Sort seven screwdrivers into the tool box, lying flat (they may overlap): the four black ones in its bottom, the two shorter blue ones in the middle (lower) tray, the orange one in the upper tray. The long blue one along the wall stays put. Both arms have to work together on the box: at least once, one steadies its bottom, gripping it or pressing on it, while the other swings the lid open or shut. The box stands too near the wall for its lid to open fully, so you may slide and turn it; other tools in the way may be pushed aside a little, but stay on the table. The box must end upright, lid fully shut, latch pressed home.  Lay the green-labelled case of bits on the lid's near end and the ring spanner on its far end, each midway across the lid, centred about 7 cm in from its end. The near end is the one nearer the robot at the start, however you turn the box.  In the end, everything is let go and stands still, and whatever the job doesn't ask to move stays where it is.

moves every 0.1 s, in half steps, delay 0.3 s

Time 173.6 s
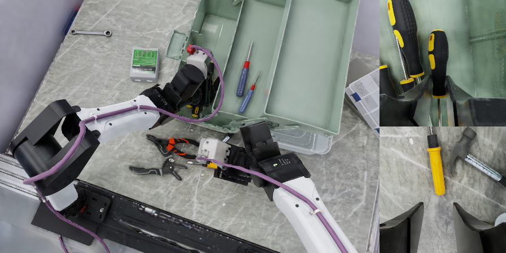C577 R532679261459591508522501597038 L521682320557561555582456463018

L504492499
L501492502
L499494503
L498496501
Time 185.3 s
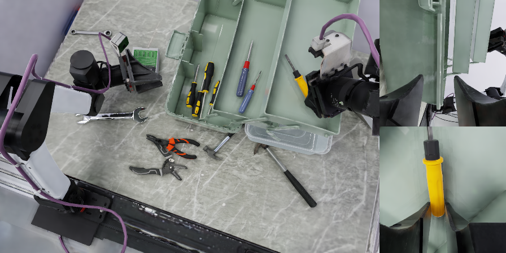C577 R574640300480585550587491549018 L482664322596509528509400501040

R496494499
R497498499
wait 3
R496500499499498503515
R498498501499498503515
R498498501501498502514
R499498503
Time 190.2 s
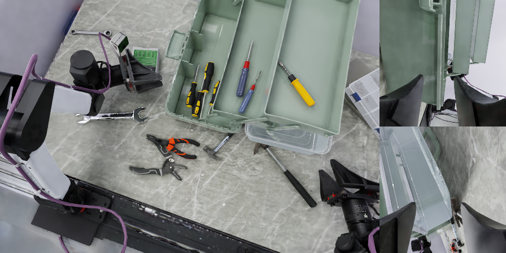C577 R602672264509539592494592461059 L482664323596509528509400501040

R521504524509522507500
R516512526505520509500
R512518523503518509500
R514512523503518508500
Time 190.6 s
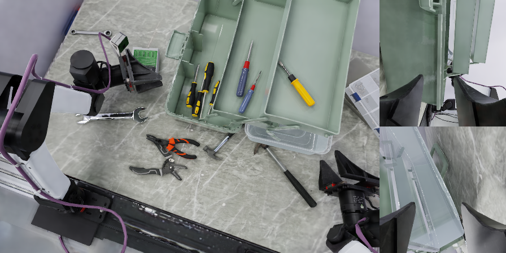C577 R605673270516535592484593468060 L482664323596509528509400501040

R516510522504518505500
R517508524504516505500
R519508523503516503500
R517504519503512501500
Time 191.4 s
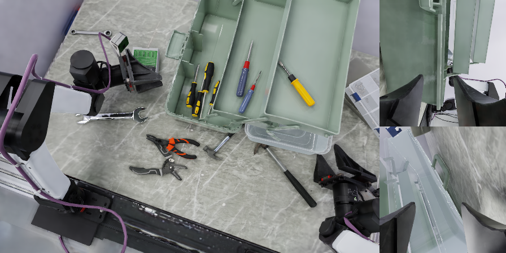C577 R606676274522536591472591471060 L482664323596509528509400501040

R510502509502506495500
R508502510501504497500
R506498506
R506496504
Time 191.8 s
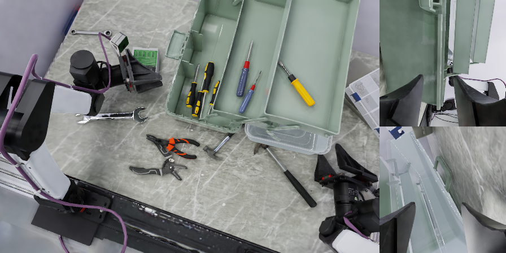C577 R607676275523535591471592472060 L482664323596509528509400501040

hold
hold
R497504499
R497504497
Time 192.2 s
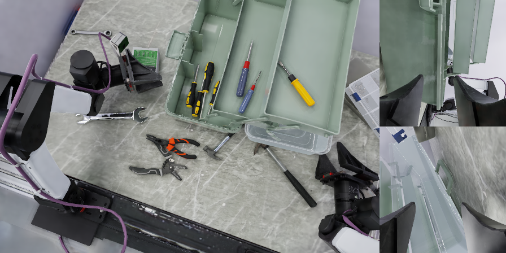C577 R608676276525534590472592473060 L482664323596509528509400501040

R497504497
R497504497
R497504497
R497504497
R497504499
R497504499
R497504499
R497504499
R499504498
R497504499
R497504499
R499504498
R492508501 L521500505
R484514503 L541502509
R484514503 L540502511
R482508502 L546506509
R485498501502504495500 L538506512496496499500
R485494501504504494500 L536504517496494499500
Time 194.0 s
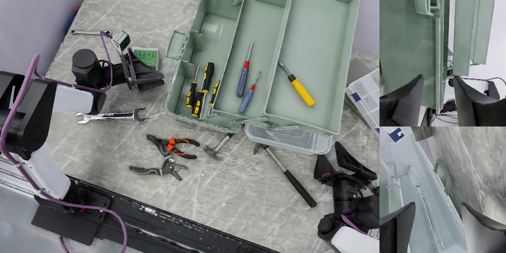C577 R606678276524536590472591471060 L485664324596508528509400499040

R489494500504504494500 L527504516496494499500
R489496500505504496500 L516502509496496499500
R487496500503504497500 L506502506494496500500
R483498500 L503502503494496500500
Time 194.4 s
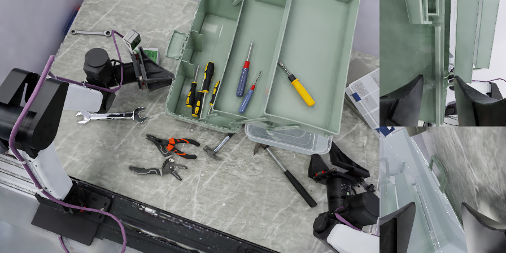C577 R603679277523536590472591470060 L491665325596509527510400498040

R487496500 L503502503494498500500
R491494499503504497500
R489494500506506498500
R485496499504504499500
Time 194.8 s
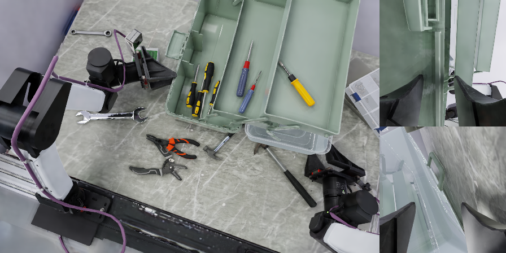C577 R601680278523537590472591470060 L492665325595509529510400499040

R489498498504504499500
R497494497503504497500 L502500499499500498460
R499492496505504496500 L501500497500500500460
R499494496 L503498497502502499473
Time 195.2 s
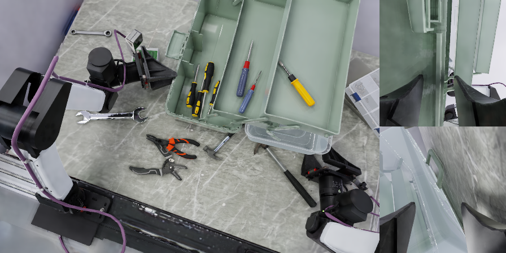C577 R599680279523536590472591470060 L492665326595510529510400501040

R499494496 L502504493501502502490
R499494496 L502504493501502502490
R499494496 L502504493501502502490
R499494498 L502504493
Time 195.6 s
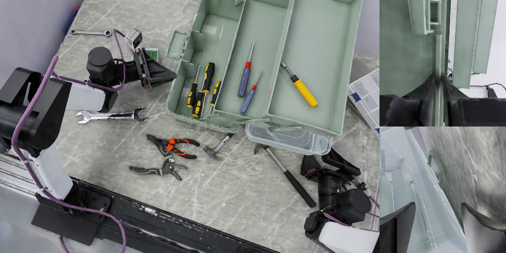C577 R599680279525536590473592471060 L492665326595509530509400502011

R500496500 L502504493
L502504493
L502504493
L502504493
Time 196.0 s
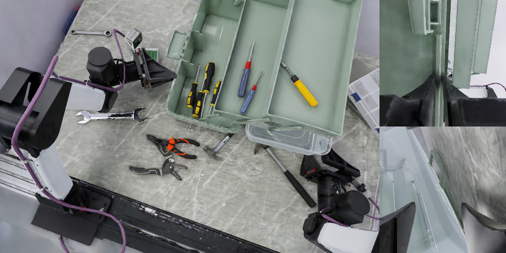C577 R598679278526535590473592472060 L492665326595509530509400502011

L502504493
L502504495
L501504496
R500482506507502508500 L501512491499502503490
R500462513516504516500 L500518489494504502490
R499434515520502503500 L500518489494504502490
R499406515523496488500 L500518489494504502490
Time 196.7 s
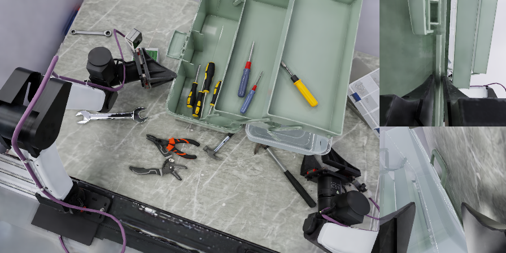C577 R598679278526534591473593473060 L492665326595509530509400502011

R501396515522494477500 L500518489494504502490
R495374515525492468500 L500518489494504502490
R487356517527488463500 L501514491494504502490
R479342518528484460500 L500514489494504502490
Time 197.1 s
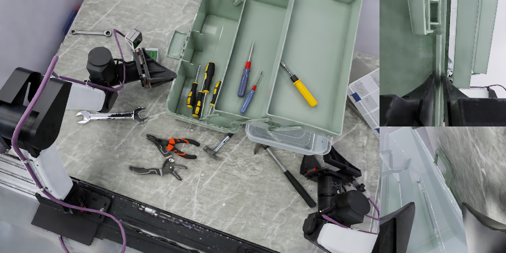C577 R598677279527533590470592475061 L492665326595509530509400501011

R473356520528482465500 L501514491494504502490
R461358522526478465514 L501514491494504502490
R449366524520476465514 L501514491494504502490
R443362524516474462510 L501514491494504502490
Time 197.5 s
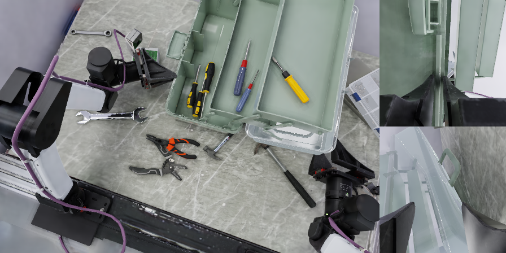C577 R600665278532527591483596477061 L492665326595509530509400501011

R428352525517474458514 L501514491494504502490
R433376526518472468513 L501514491494504502490
R423382527515472469509 L501514491494504502490
R423400527513472476500 L501514491494504502490
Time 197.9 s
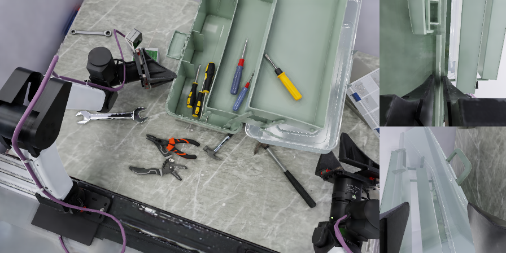C577 R599653278536520591499598479077 L492665326595509530509400501011

R406388529512470468500 L501514491494504502490
R412390527517468475500 L500514489494504502490
R398382530517466471500 L502514489492504501490
R403394530518466479500 L502514489492504501490
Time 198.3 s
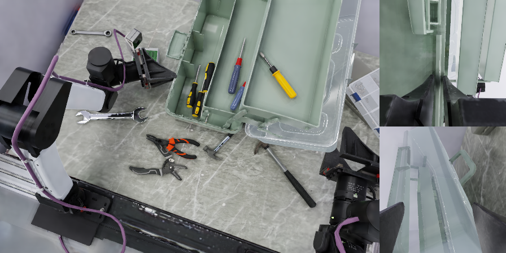C577 R596645279539517590515596475089 L492665326595509530510400501011

R387396540513466472500 L502514489492504501490
R396406535514464480500 L504514488492504501490
R379414543507462472500 L504514486492504501490
R372432541498464469500 L505514485492506501490
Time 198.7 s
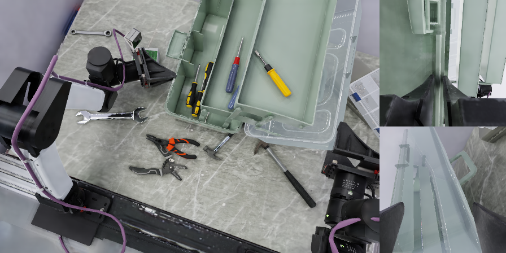C577 R592639280542514590530591472089 L492665327595509530510400500011

R367444543487468462500 L505514485492506501490
R363460544478468457500 L505516485492506501490
R369480542471470455500 L505516485492506501490
R376496540468472452500 L504514486492506501490
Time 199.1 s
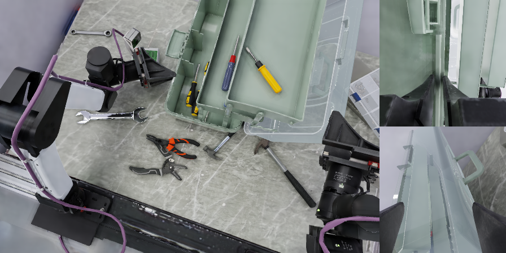C577 R583628284541506591545586475089 L492665327595509531510400500011

R379508536466476451500 L504514486492504501490
R384522537462478448500 L502514489492504501490
R390532537459482444500 L500516489492504501490
R394540535458484443500 L499516490492504501490
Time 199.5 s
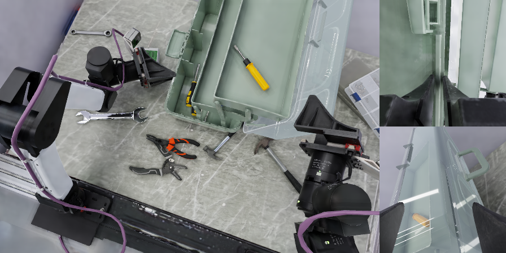C577 R569618289539501592564572472089 L492665327595509531510400500011

R398544536457488439500 L499516492492502501490
R400550535458492434500 L497516492492502501490
R404552534459494432500 L495516493492502501490
R411558531460498429500 L496516495492502501490
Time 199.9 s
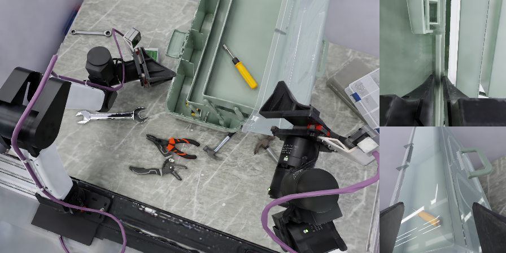C577 R554613295536500593579553470089 L492665327595509531510400500011

R421568530459502427500 L494516496490500501490
R431570527461506427500 L494516496492500501490
R437570525463508424500 L493516498492500501490
R445574524462510422500 L492516496490500501490
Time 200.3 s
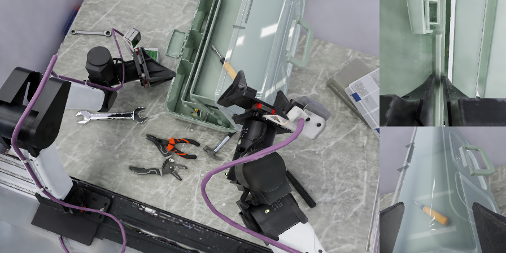C577 R537613301531499595591528470089 L492665327595509531510400500011

R451574524464512422500 L492516496492500501490
R459576521466514421500 L492516496492500501490
R466576518466514423500 L492516496492500501490
R476574515469516424500 L492516496492500501490
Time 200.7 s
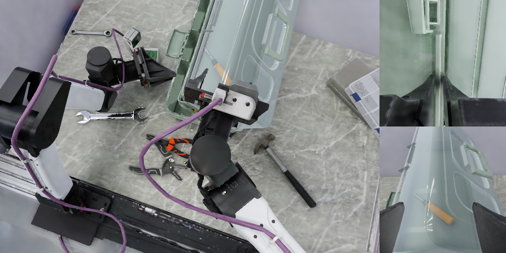C577 R521618305529499596596500471089 L492665327595509531510400500011

R481570513470518428500 L492514496492500501490
R493564511474520433500 L494514496492500501490
R501560508476520438500 L494514496492500501490
R512548504479520446500 L496514495492500503490
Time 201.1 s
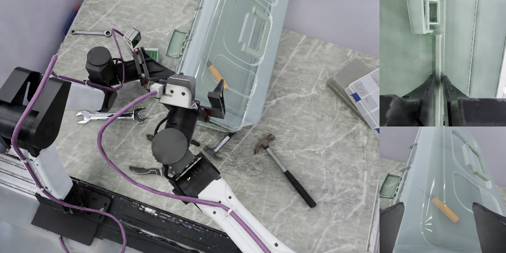C577 R508628309526499596592470474089 L492665327595509531510400500011

R520538503481522452500 L496514495492500503490
R515526499485518463500 L499514492492502503490
R511516496487514470500 L501514491492504503490
R508510493490510478500 L502514489492504503490
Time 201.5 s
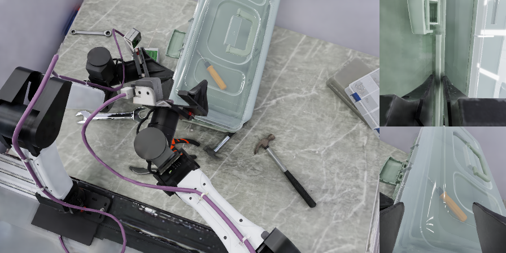C577 R501637311524499597583449478089 L492665327595509531509400500011

R506504494491510480500 L502514489492504503490
R504504494491508482500 L502514489492504503490
R502504495492508484500 L502514489492504503490
R499502498493508486500 L502514489492504503490
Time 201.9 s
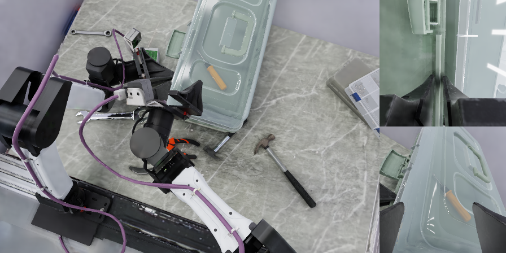C577 R499640311524499597579442480089 L492665327595509531509400500011

R496496501493508487500 L504512488492504503490
R493492505494508489500 L504514488492504503490
R489492506495506491500 L505514485492506503490
R489492506495504493500 L505514485492506503490
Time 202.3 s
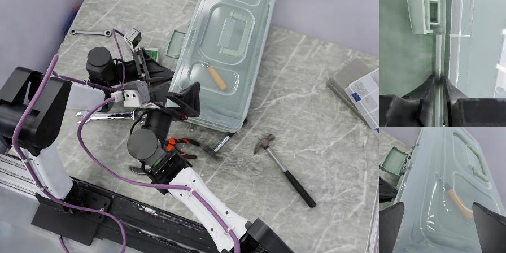C577 R498642311524500597577439481089 L492665327595509530509400500011

R493492505496502495500 L505514485492506503490
R495492504498502494500 L505514485492506503490
R498490505 L505514485492506503490
R498490505 L505514485492506503490
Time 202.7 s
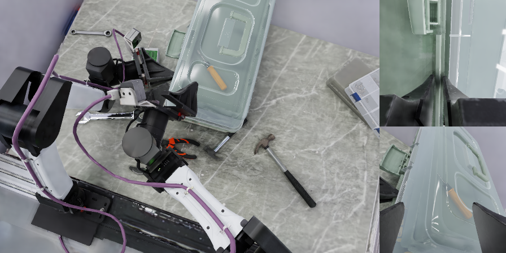C577 R497642311526500596575437480089 L492665327595509530509400500011

R498490505 L505514485492506503490
R497488503 L505514485492506503490
R499492503 L505512485492506503490
L505514485492506503490
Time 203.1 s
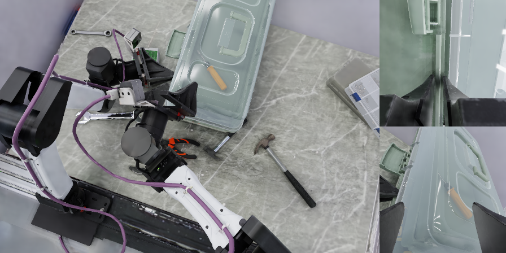C577 R497642311527500596574436480089 L492665327595509530509400500011

L505512485492506503490
L505514485492506503490
L505514485492506503490
L505514485492506503490
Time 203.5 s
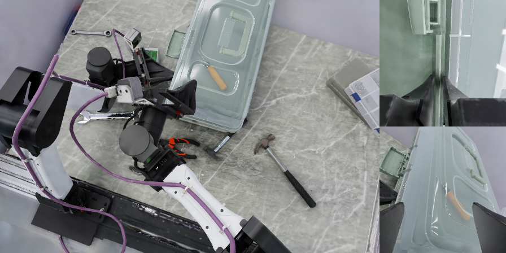C577 R496641312527500596574436479089 L492665327595509530509400500011

L505512485492506503490
R491492474 L505514485492506503514
R481484445 L505514485492506503509
R470478421 L505514485492506503508
R480478431 L506502487
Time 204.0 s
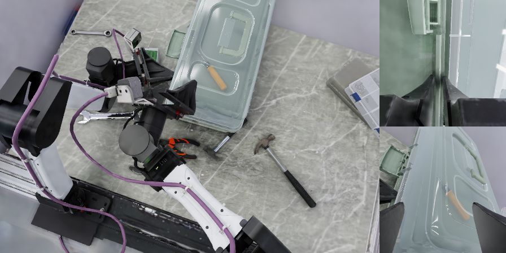C577 R496641311527500596573435479089 L492665327595509530509400500011

R497466425 L491500493
R515454423 L476496498
R520446412501506504500 L463494503
R546450420502504506500 L463494504508508506495
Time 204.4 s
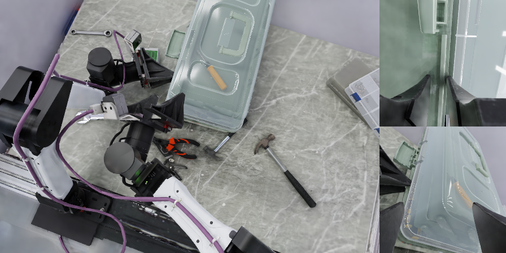C577 R489642303524501597573434482089 L492666327595510530509400503022

R569460431 L462494513518506509505
R599474444 L464492523527502512500
R581478465502504506500 L473486526529500509500
R580478469505504509500 L470488534532496512505
